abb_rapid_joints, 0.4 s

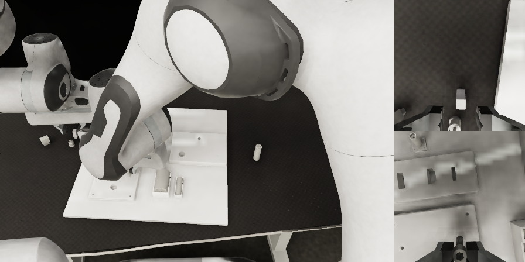R joints 42 33 1 -123 -2 157 104, 408 132 43, 0 0 -100, -26 -97 0, 12. L joints 13 34 -7 -122 11 155 42, 558 294 38, -2 0 -100, 0 -100 0, 32. Camera -122 3 726, 69 -5 -73, -7 -100 0
T_ROB_R: MoveAbsJ [41.9,33.0,1.3,-123.4,-1.6,156.7,104.4], vmax, fine, tool0;
T_ROB_R: g_MoveTo 11.5;
T_ROB_L: MoveAbsJ [12.6,34.4,-7.2,-122.1,10.5,155.0,42.1], vmax, fine, tool0;
T_ROB_L: g_MoveTo 31.6;

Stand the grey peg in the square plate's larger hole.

T_ROB_R: MoveAbsJ [41.8,34.3,1.4,-122.9,-1.6,157.3,104.2], vmax, fine, tool0;
T_ROB_R: g_MoveTo 0.0;
T_ROB_L: MoveAbsJ [12.2,36.9,-6.8,-120.7,10.7,157.0,42.0], vmax, fine, tool0;
T_ROB_L: g_MoveTo 33.3;
